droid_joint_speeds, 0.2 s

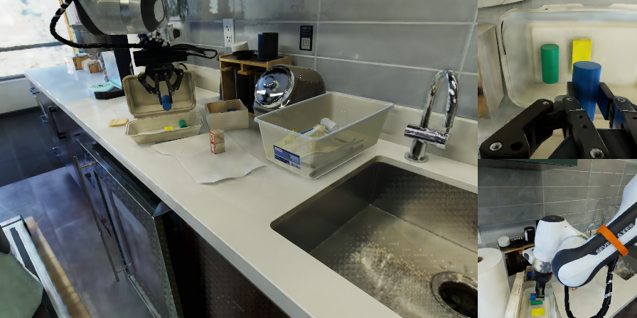R joints 14 27 21 -112 -12 147 -19, 540 381 117, 11 13 -98, -87 50 -3, 27. Camera 77 -441 370, 60 65 -46, 72 -70 -5

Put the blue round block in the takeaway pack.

[0.10, 0.17, 0.03, -0.14, -0.03, 0.33, 0.10, 0.99]
